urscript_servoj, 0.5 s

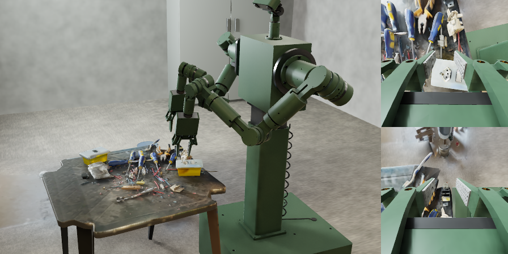R joints 136 -115 52 83 -5 -146 -52, 352 -278 107, 0 -35 -94, -100 0 0, 46. L joints -123 -116 140 -82 -24 102 37, 400 -35 80, -3 -37 -93, -98 20 -5, 41. Camera 992 1674 860, -32 -88 -34, -94 34 0
servoj([2.3705, -2.0078, 0.9040, 1.4519, -0.0842, -2.5552, -0.9064]) # right
rq_move(116) # right
servoj([-2.1407, -2.0201, 2.4425, -1.4283, -0.4246, 1.7833, 0.6517]) # left
rq_move(133) # left

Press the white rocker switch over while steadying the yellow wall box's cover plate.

rq_move(112) # right
servoj([-2.1689, -1.8244, 2.1468, -1.5164, -0.7110, 1.8492, 0.9469]) # left
rq_move(129) # left
